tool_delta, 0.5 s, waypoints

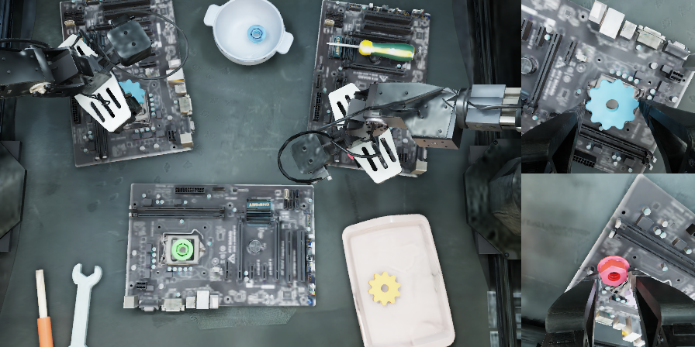R 187 817 199, 8 100 -1, -42 4 91, 25. L -197 802 281, 30 93 20, 59 -1 -81, 54. Camera 865, 3 98 19, 100 -3 0

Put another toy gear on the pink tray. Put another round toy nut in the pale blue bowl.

R524575450500503512475 L527591479487505529459
